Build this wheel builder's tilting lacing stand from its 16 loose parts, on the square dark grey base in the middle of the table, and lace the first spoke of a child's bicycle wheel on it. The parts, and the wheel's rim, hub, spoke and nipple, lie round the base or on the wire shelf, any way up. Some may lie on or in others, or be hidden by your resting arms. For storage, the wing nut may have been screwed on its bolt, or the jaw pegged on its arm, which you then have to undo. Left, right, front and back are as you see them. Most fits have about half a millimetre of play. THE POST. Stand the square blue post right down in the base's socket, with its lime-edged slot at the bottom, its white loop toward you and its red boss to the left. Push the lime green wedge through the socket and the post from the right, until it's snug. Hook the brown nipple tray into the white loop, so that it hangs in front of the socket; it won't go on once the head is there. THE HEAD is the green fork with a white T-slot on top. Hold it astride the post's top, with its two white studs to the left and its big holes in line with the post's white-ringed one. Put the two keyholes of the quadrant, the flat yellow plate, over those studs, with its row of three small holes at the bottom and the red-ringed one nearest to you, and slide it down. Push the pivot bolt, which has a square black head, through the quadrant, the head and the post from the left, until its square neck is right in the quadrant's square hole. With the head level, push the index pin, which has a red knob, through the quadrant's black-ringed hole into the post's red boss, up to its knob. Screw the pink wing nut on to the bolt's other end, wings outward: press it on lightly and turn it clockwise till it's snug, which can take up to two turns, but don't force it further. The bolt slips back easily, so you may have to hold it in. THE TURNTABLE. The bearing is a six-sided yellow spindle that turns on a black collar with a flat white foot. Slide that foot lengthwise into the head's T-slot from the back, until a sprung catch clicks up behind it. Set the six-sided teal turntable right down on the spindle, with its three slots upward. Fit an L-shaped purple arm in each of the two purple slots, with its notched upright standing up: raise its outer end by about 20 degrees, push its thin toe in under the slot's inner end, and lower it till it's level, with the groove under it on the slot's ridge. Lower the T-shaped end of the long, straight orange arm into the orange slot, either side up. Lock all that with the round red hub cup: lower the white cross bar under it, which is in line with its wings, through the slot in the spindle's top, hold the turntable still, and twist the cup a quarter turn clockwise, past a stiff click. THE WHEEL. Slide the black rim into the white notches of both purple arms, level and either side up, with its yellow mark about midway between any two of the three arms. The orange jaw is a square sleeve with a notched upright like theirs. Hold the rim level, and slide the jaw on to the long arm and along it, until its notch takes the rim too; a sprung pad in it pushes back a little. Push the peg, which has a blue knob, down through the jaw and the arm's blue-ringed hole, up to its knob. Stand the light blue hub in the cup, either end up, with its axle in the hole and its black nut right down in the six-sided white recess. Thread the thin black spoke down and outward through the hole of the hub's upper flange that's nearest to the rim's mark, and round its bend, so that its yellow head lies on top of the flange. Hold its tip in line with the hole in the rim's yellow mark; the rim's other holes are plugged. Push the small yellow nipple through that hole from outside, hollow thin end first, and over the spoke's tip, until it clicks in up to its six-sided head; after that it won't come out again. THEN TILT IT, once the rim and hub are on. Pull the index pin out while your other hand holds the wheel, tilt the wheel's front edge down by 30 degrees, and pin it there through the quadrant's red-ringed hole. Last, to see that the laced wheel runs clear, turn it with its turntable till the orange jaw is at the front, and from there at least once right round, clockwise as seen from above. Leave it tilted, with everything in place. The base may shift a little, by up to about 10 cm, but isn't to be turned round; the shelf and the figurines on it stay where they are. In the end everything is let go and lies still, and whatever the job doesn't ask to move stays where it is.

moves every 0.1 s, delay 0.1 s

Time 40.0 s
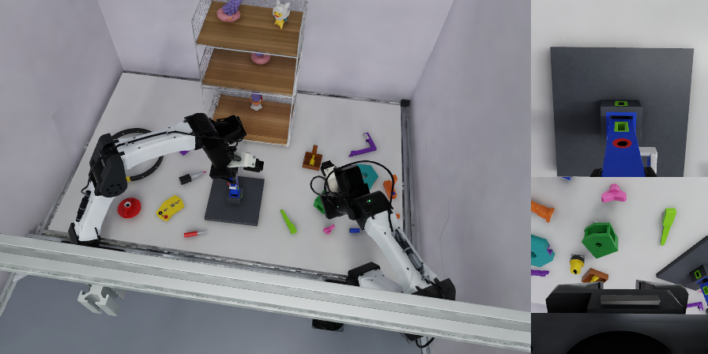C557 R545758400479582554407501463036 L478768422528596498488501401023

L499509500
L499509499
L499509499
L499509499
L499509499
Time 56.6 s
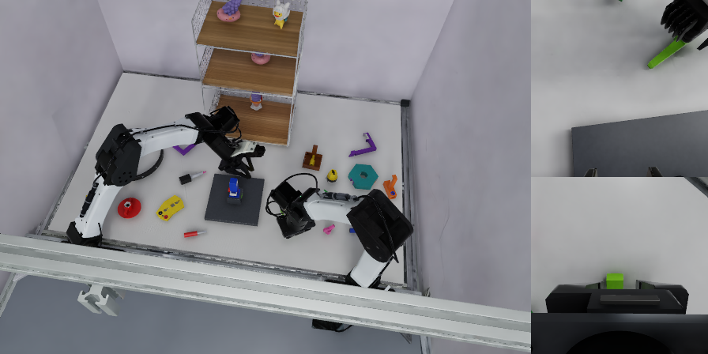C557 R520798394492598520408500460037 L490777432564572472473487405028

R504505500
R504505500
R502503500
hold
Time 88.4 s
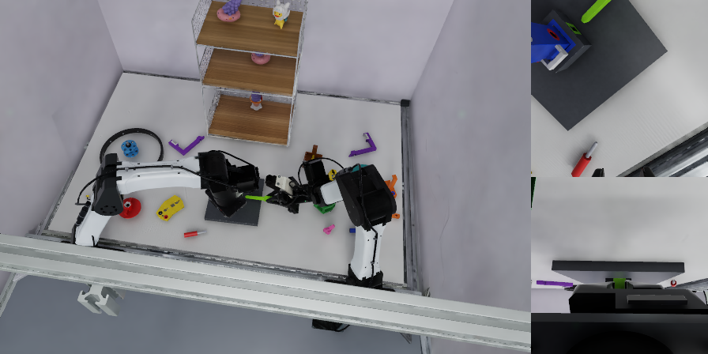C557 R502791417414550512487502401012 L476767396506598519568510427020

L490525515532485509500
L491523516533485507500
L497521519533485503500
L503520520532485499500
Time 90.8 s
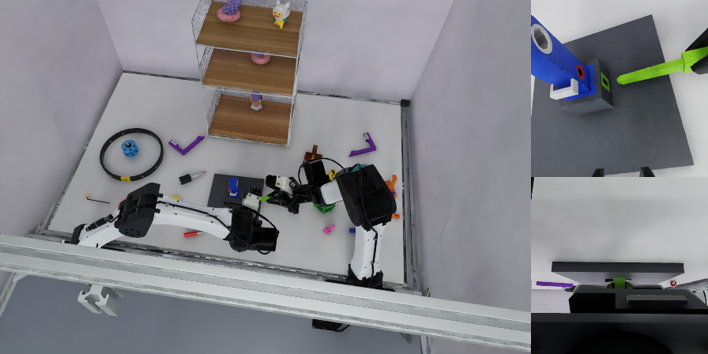C557 R502791417414550512487502401012 L484782401498565576592531476020

L499496504504500501500
L499497502
L499499501
hold
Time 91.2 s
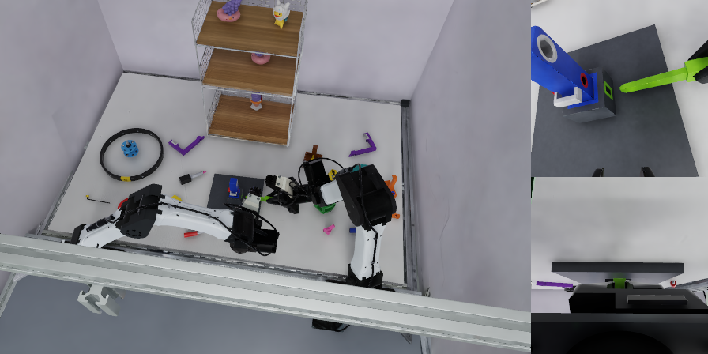C557 R502791417414550512487502401012 L484781402499562578592531477020

hold
hold
hold
hold
hold
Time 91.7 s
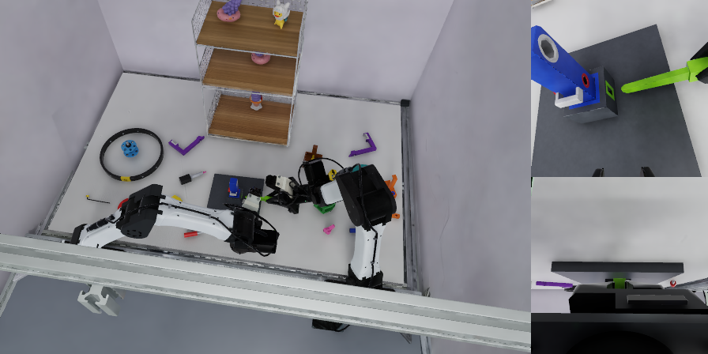C557 R502791417414550512487502401011 L483781402498562579592532477020

hold
hold
hold
hold
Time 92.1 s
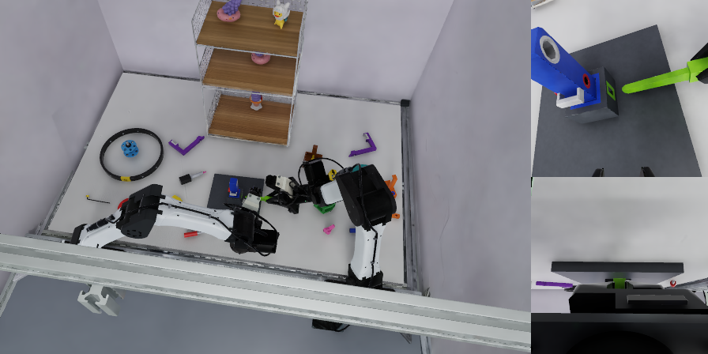C557 R502791417414550512487502401011 L484781402498562579592532477020

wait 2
R498500501500499500490
R496500503499498499490
R494500504
R492500505
R494501501
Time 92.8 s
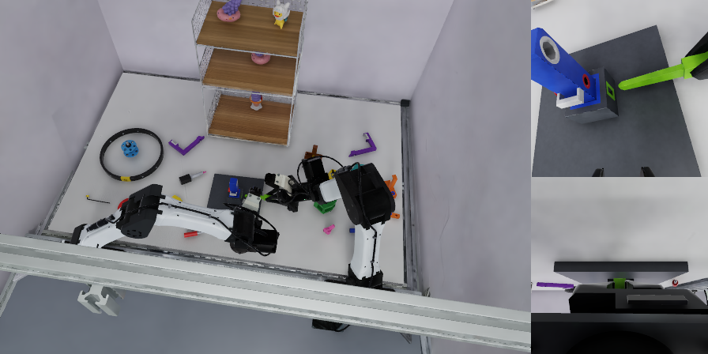C557 R501791419414550511488501401011 L484781402498562579592532477020

R495501498
R496501497
R496500498
R497500498
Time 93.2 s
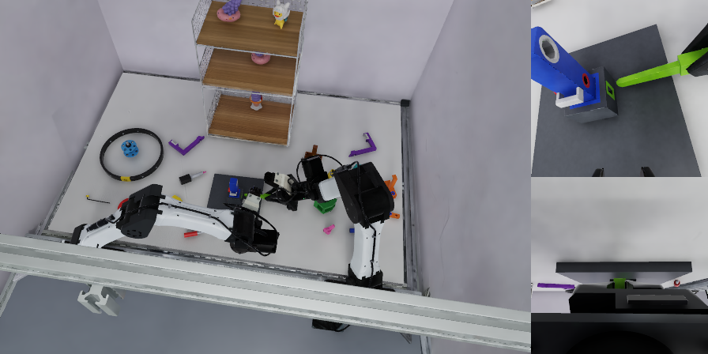C557 R501791420414551511488500401011 L484781402498562578592532477020

R497500498
R497500498
R498500499
hold
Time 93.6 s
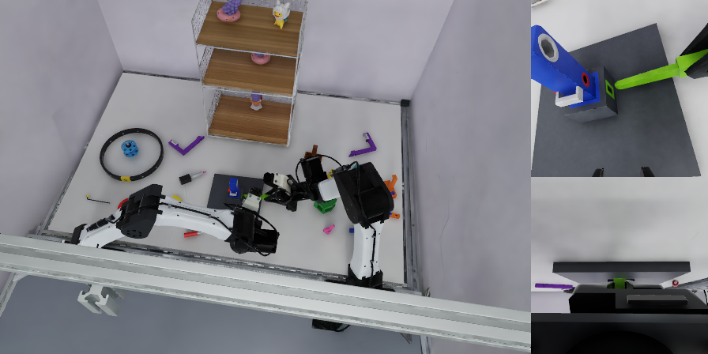C557 R500792419414551510488500401011 L484781402498562578592532477020

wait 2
R499499502
R498499502
R497499502
R496501501
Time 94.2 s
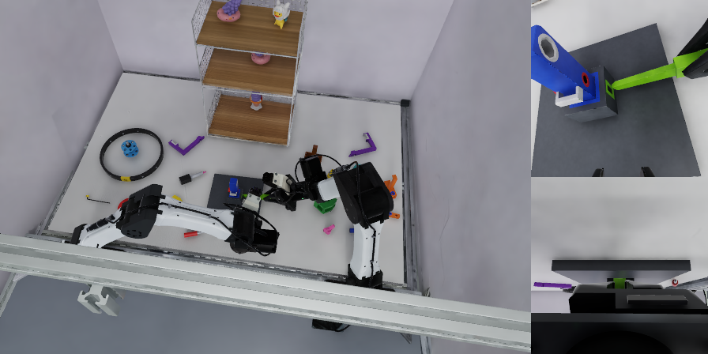C557 R499791419414551510489501401011 L484781402498562578592532477020

R496501501
R496502502
R496502503
R496502503
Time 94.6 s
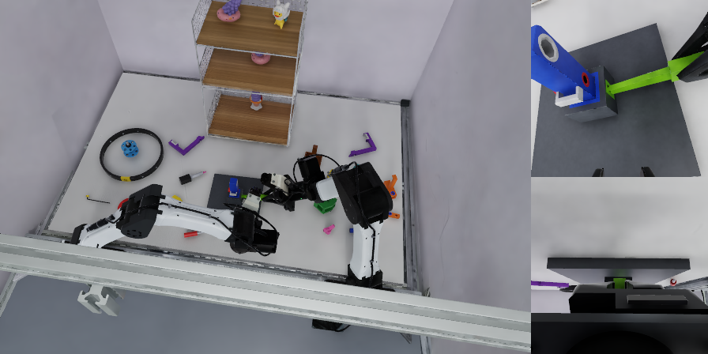C557 R498791419414551509490501400011 L484781402498562578592532477020

R497501503
R498501503
R498500503
R499500503
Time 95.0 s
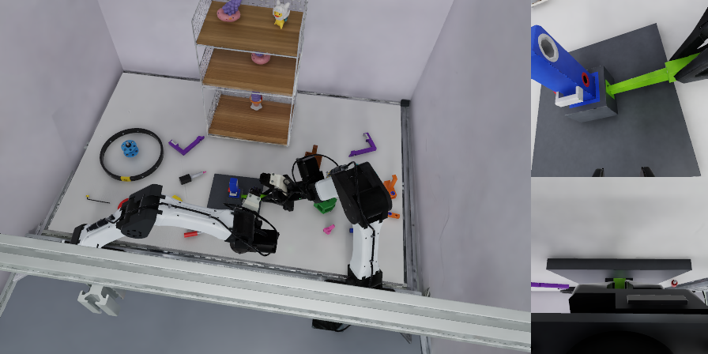C557 R498791419415551509490501401011 L484781402498562578592532477020

R499500502
R499500503
R499500502
R500500502
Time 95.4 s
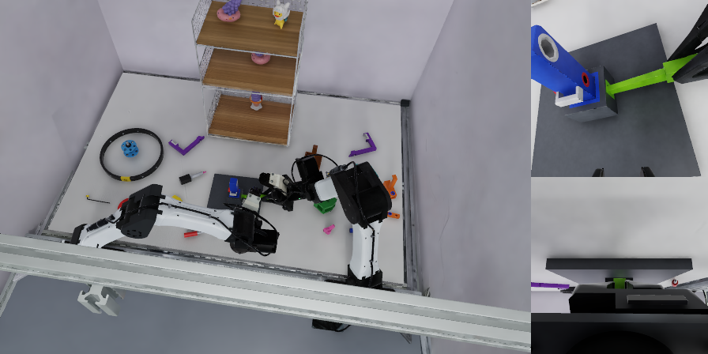C557 R497791419414551509489500401011 L484781402498562578592532477020

R501500502
R501500502
hold
R495500503
R489500505501502501490
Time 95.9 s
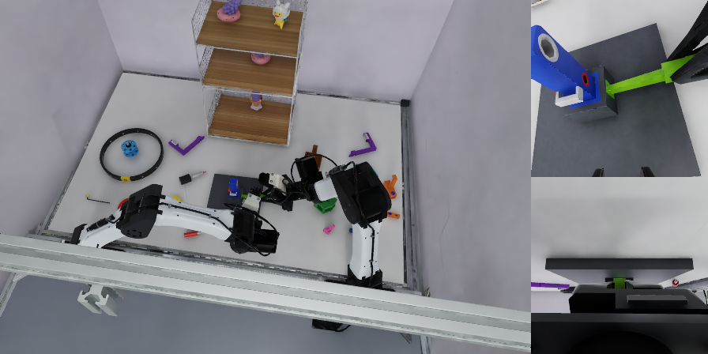C557 R497791419414551509489500401011 L484781402498562578592532477020

R484500506
R481500507
R482500506500501500490
R485499506
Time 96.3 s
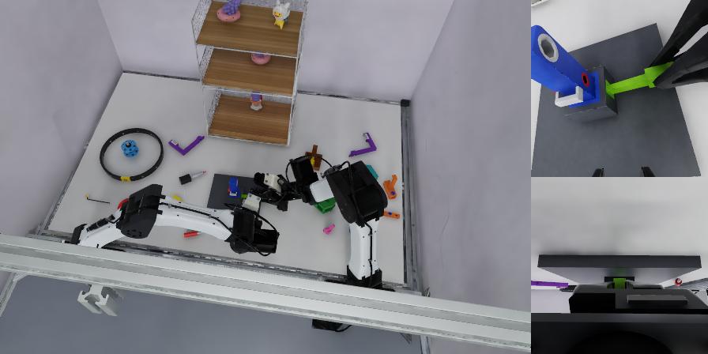C557 R492792419414550510489501401011 L484781402498562578592532477020

R488499505
R493500504
R494500503
R493500503
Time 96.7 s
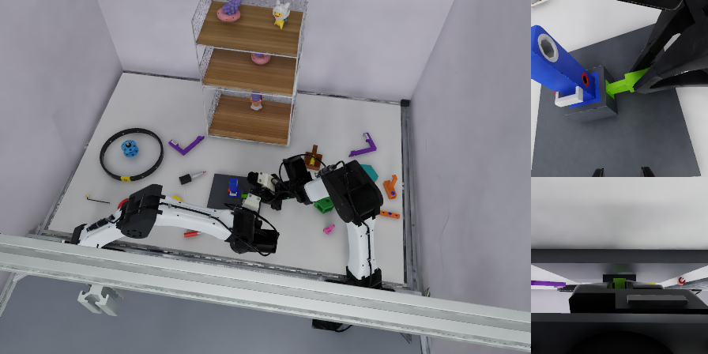C557 R488792420414550510489501401011 L484781402498562578592532477020

R491500502
R491500504501500499490
R494500503
R497500503
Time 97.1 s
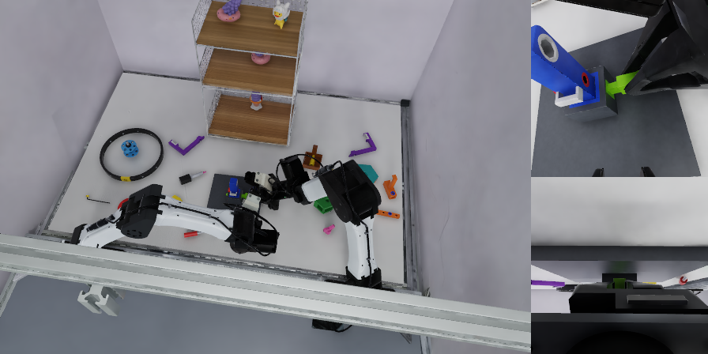C557 R486792420414550510489501401011 L484781402498562578592532477020

R499500503
R499500502
R499500503
R499500502
R499500503
R500500502
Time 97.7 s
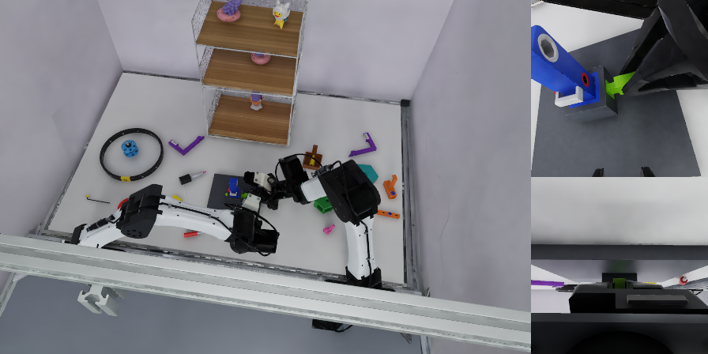C557 R486792420414550509489501401011 L484781402498562578592532477020

R500500502
hold
R493491501503498503490
R487483500506495506490
R482477499508493508490
R477472499510492510490
R478472499510492510490
R478473499510492509490
R478473499510492509490
R478473499510492509490
R479473499509493509490
R479473499509493509490
R479473499509493509490
R478473499510492509490
R479473499509493509490
R479473499510493509490
R483478499508494508490
R487483500506495506490
R489486500505496505490
R491489500504497504490
R493491500503497503490
R495493500502498502490
R497495500
R499498500501499501490
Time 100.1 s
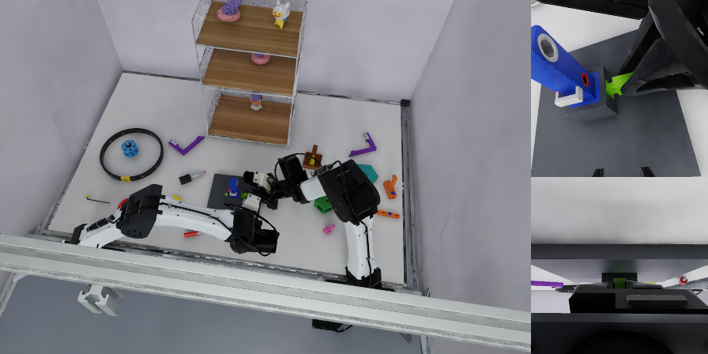C557 R485792420414551509490500401011 L484781402498562578592532477020

R500499500500500500490
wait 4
R501501497500499500518
R501502495499498499518
R515496494497499498516
R529491490495500497500
R535489486494500497500
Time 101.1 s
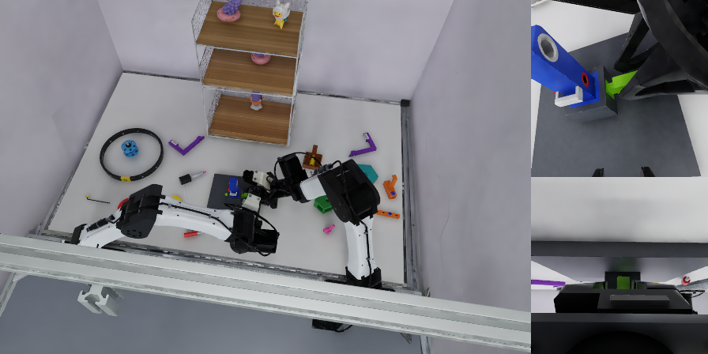C557 R486792421415553509489500401028 L484781402498562578592532477020

R542478491495505497500 L499500499
R543475491494508496500 L500501499500501501500
R545475494494511495500
R547478492493514494500 L496499503495503504500
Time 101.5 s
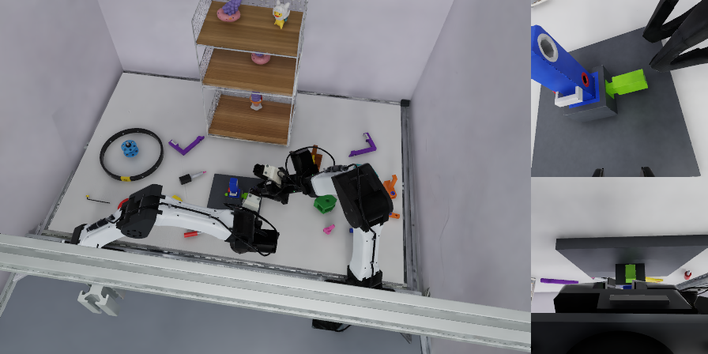C557 R496784423417554515482500402028 L484781402498562578592532477020

R547484488491515493500 L492497508491505508500
R544490485489515493500 L489496511489506509500
R545490483488516493500 L485491514486506510500
R546491481488517493500 L483484516485507509500
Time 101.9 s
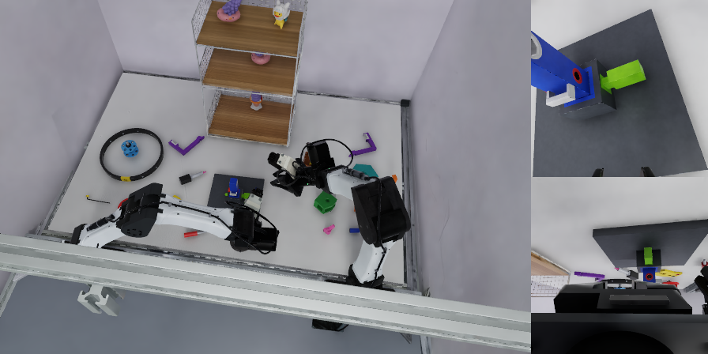C557 R507774426423558528468503405028 L483784403496567575588538471020

R543493479488517494500 L486480513485507507500
R544494475488517494500 L485481511485509506500
R545497472487518495500 L485483509484510507500
R542501472487517495500 L484487507485510507500
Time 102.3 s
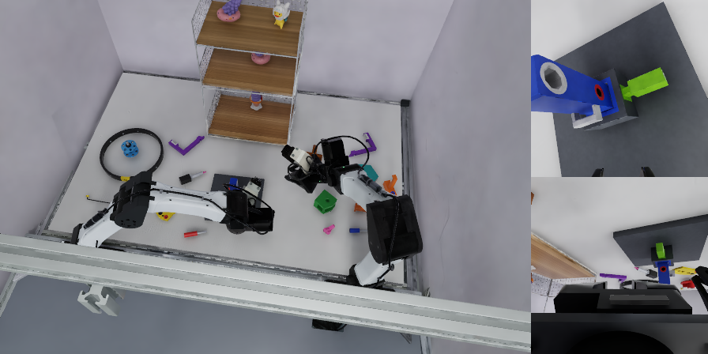C557 R519767426432562539452503412028 L479780408495575566583540461020

R543500470487518496500 L485485508484511506500
R543501469486519496500 L483484507483513505500
R537505470486517497500 L485485505485512504500
R530506480483518498500 L485483505484514502500
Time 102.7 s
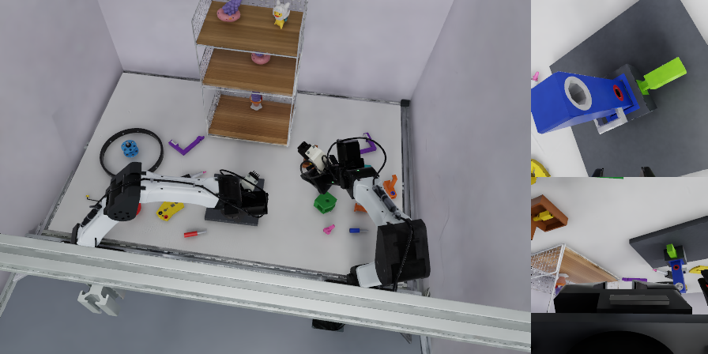C557 R531760423443566548437503422028 L475778411494583556575540448020

R523508489479518499500 L485482505483516502500
R517508504476519500500 L483484504481519501500
R513503516476520500500 L483483505481521499500
R509507520475520500500 L484485504482523497500
